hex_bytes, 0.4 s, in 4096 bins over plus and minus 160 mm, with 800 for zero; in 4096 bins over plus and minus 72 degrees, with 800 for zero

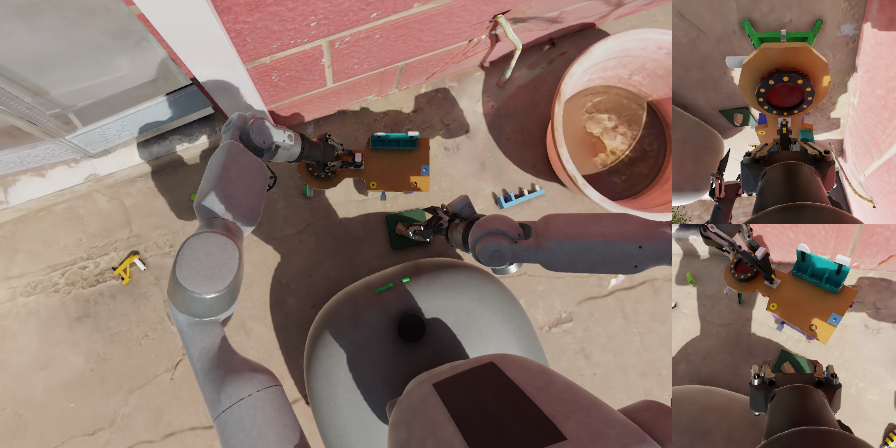R 195 1011 72, -33 92 22, 82 16 55, 66. L 47 983 209, 75 66 -2, 2 0 100, 16. Camera 1142, 0 100 5, 100 0 0

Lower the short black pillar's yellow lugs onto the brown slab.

80080080080080080050983B80382E800800800FFF
